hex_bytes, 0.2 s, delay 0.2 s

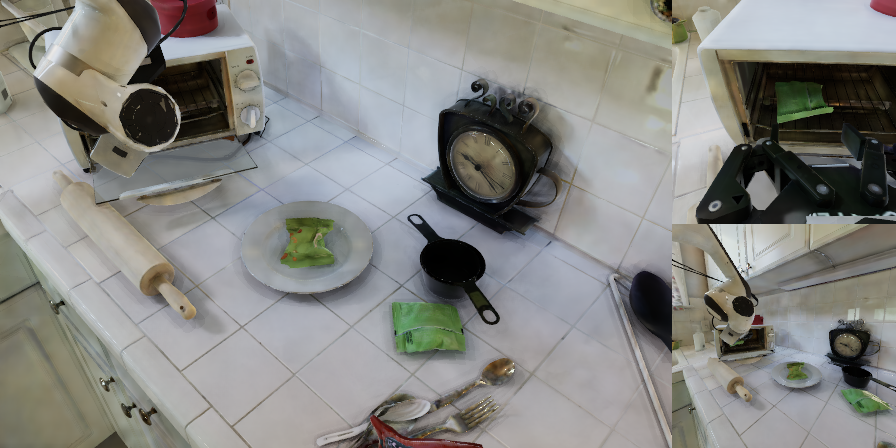R -357 531 869, -39 47 79, 90 0 44, 72. Camera 659, 0 67 74, 100 0 0

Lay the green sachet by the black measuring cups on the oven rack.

7598806D37C77D582C010
